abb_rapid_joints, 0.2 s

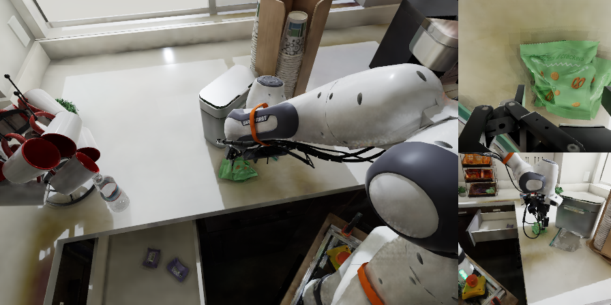R joints -4 -2 -23 -141 14 139 1, 439 -193 54, 10 15 -98, 62 77 17, 84. Camera 183 229 789, 36 -47 -81, -81 -59 -1
MoveAbsJ [-4.4,-2.4,-22.8,-140.8,13.6,139.4,0.8], vmax, fine, tool0;
g_MoveTo 83.8;

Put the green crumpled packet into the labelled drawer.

MoveAbsJ [-4.2,-0.9,-22.5,-142.3,15.4,143.0,-0.6], vmax, fine, tool0;
g_MoveTo 84.4;
